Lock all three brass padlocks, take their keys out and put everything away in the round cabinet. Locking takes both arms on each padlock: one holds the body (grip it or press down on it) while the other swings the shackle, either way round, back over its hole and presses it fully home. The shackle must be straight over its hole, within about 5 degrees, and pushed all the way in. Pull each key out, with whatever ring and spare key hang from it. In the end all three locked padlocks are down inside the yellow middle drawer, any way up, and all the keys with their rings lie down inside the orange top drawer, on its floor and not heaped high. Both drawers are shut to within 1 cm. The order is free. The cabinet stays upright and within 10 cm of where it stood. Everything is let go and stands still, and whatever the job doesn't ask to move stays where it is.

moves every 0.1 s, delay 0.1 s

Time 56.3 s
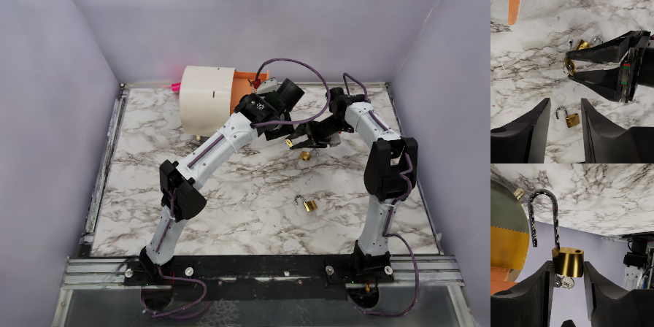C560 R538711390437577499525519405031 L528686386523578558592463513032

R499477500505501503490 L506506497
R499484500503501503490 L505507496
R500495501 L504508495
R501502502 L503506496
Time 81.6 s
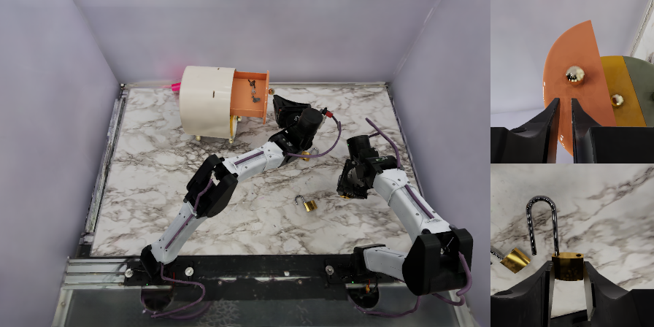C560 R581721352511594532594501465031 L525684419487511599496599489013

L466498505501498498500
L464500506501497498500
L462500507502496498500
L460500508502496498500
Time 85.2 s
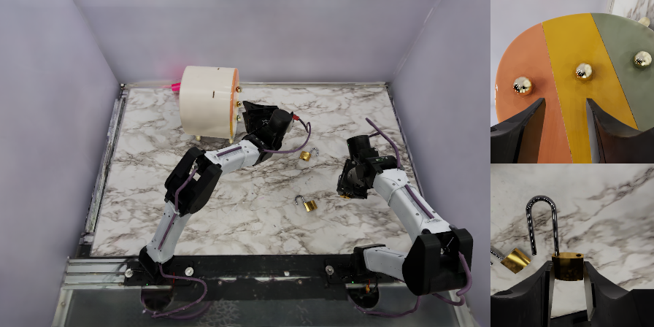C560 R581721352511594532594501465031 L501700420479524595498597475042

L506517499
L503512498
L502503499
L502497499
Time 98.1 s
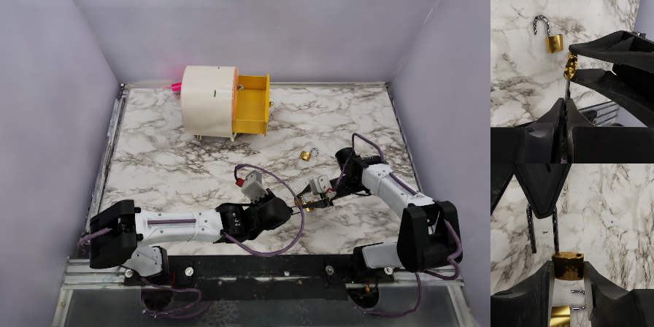C560 R539713339410539481470476592031 L533707332551557564565426514004

L498497498539536520497
L498497498543539522497
L497496498544540523497
L497496498546541524497
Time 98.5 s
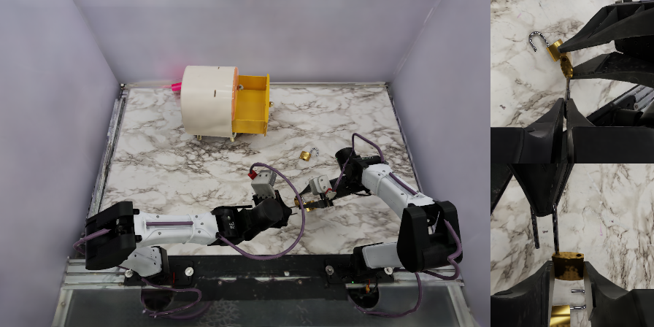C560 R539713339410539481470476592031 L533707332562546563575442468004

L496496497546541524497
L496496497547542524497
L495496497547542524497
L495496497547542524497
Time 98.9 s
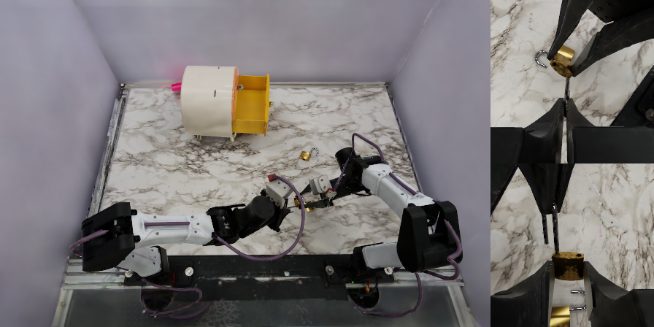C560 R539713339410539481470476592031 L533706332575540552562482424004

L495497497546542524497
L495497497546542524497
L495497497546542523497
L496497497546542524497
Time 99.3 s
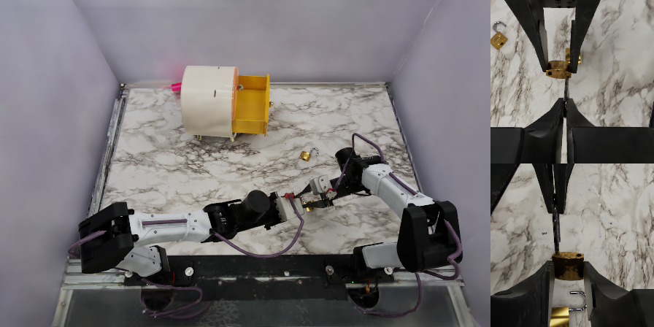C560 R539713339410538481470475592031 L533706332584540535525529408004

L496497497546541524497
L496497497546541525497
L496497498546541525497
R501502500 L496497499546541525497
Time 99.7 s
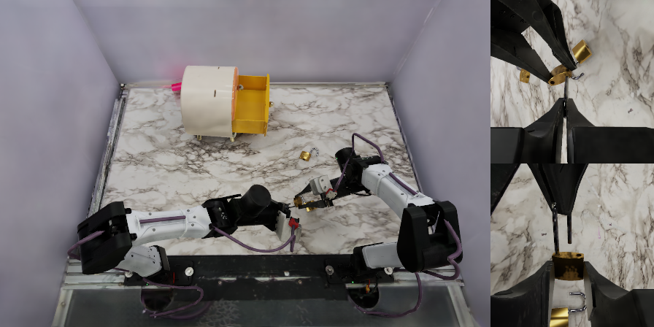C560 R539712339409537481470475592031 L532706332585549520479565427004

R502503501 L497498499546541525497
R502503501 L497498499542538522497
R502503501 L497498499538535520497
R502503501 L497498499529527515497
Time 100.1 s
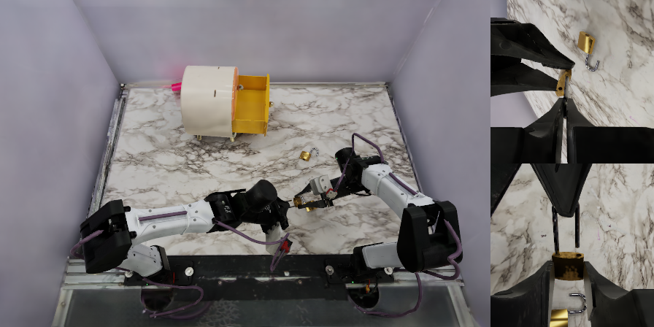C560 R539712339409537481470474592031 L532706332577562510442576471004

R502503500 L497498499521520511497
R502503500 L497498499513512506497
R502502501 L497497499507507503497
R502502501 L497497499504503501497
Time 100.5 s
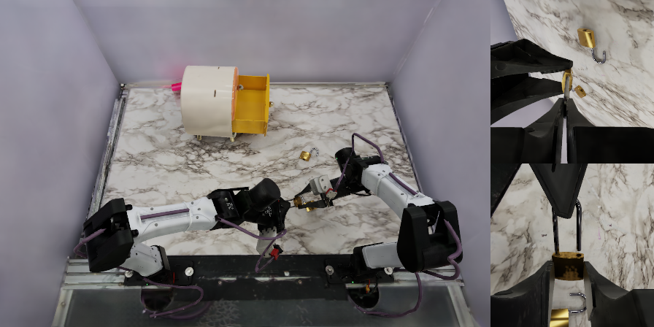C560 R539712339409537481470475592031 L532706332572569508431573499004

R501502501 L497497499
R501502500 L497497499
L497497499
L497497499
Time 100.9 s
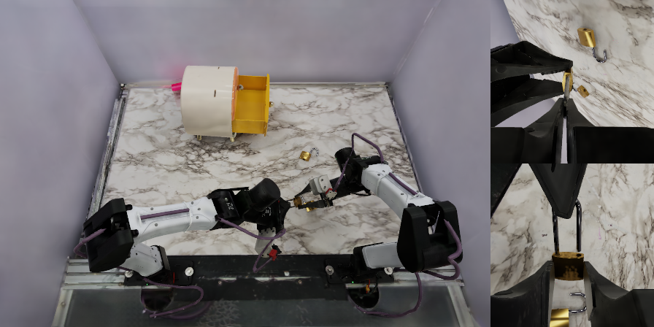C560 R539712339409538481470475592031 L532706332572569508431572502004

L497497499
L499498500
L500499501
L504503503
L508506505500500500497
L512510508501500501497
L516513510
L517513511502501501497
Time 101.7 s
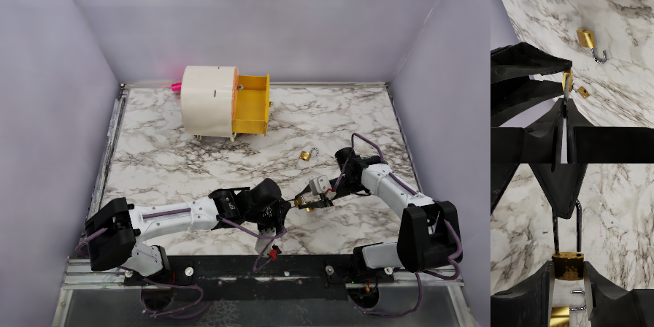C560 R539714339410540481469476592031 L533707332571570508430571503004

R497496499500500504490 L516512511504502501497
R495493498499500506490 L513510510506504501497
R494491497499500507490 L512508509507505502497
R493491497499500507490 L511507508506504501497
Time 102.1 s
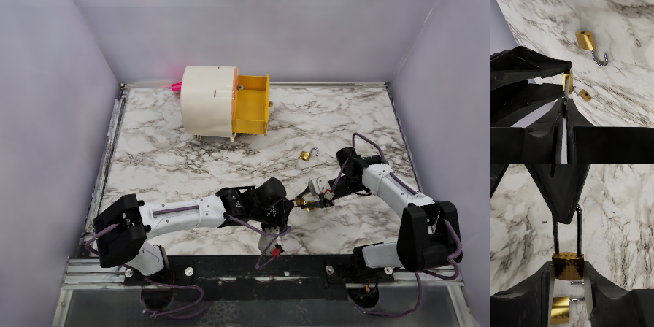C560 R541715340412544482469476592031 L535709333570571508428569507004

R493491496498500507490 L510507507505503501497
R493491496498499507490 L510506506501499498497
R493491495498499506490 L510506505497497497497
R493492494497499506490 L508505504495495496497
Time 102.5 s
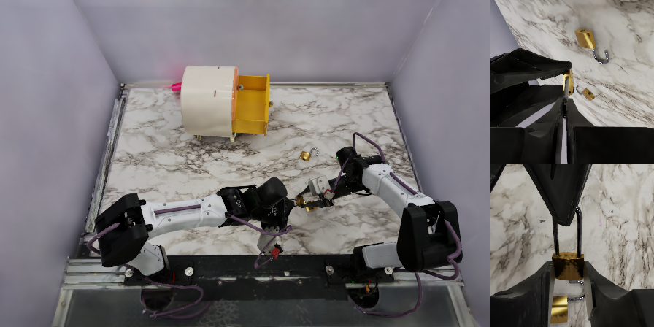C560 R541715340412544483469475592031 L535709334569572508427568511004

R493492495497499506490 L506503503494494495497
R494492495497499506490 L501499500495495495497
R494492495497500506490 L496495497496496496497
R495493495497500505490 L493493495498498497497
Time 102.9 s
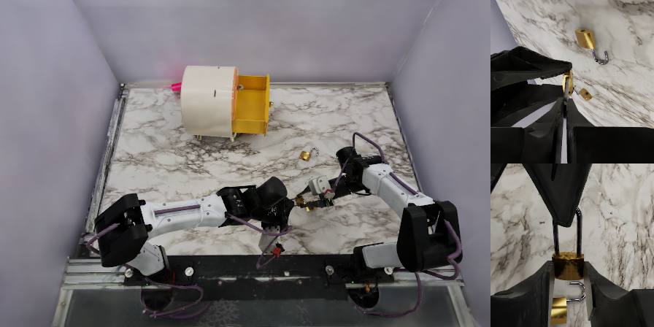C560 R541715340411543483470474592031 L535709334570571508428569506004

R497496495497500503490 L492493494500500498497
R500500496 L494497495
R502503497 L497501497
R503504498499500497490 L500505499
